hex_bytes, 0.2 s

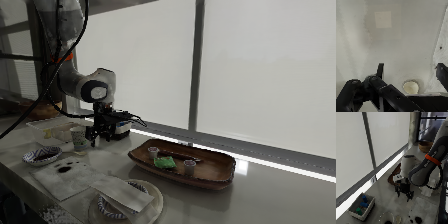R -310 323 732, -17 98 9, -55 -2 -84, 77. Camera 407, 1 21 98, 100 -3 0

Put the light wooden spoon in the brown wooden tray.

6AD85E8717E07CA76A1D3
